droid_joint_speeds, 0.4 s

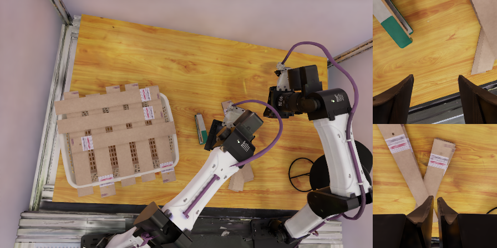R joints 11 126 128 -79 3 10, 433 -224 159, 23 -1 -97, 1 -100 1, 4. L joints -45 132 127 -71 5 -27, 313 -54 120, 11 -24 -96, -34 -92 19, 56. Camera 302 198 827, 13 -19 -97, -2 -98 19

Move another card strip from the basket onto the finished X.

[0.00, 0.00, 0.00, 0.00, 0.00, 0.00, 0.95, 0.16, -0.02, 0.13, -0.30, 0.05, 0.63, 0.33]
